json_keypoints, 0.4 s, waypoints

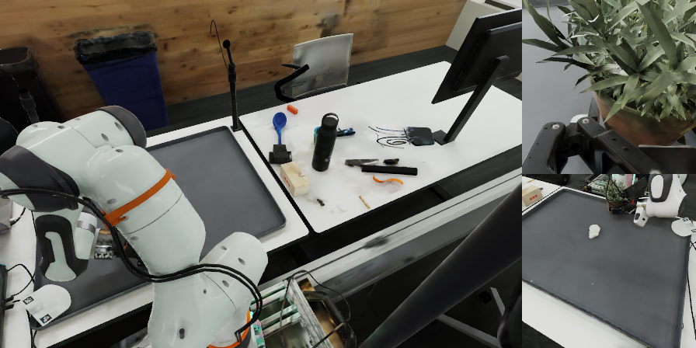R 306 72 38, -25 -89 -37, -96 27 -1, 80. Camera -209 6 879, 61 -29 -74, -42 -91 1
{"arm": {"points": [335.1, 179.0, 82.6, 354.0, 58.3, 38.0, 257.3, 85.1, 37.5]}}

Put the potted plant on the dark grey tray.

{"arm": {"points": [334.9, 178.9, 82.6, 357.6, 57.1, 38.0, 253.3, 86.0, 37.5]}}
